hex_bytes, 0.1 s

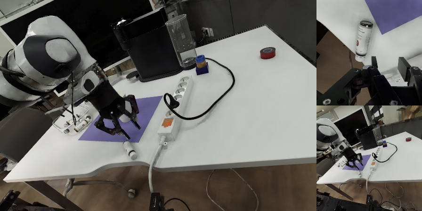R -211 305 380, 16 98 -11, 77 -5 64, 39. Camera 376, -22 53 82, 93 38 0

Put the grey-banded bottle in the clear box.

80D7D47FC81283B848905
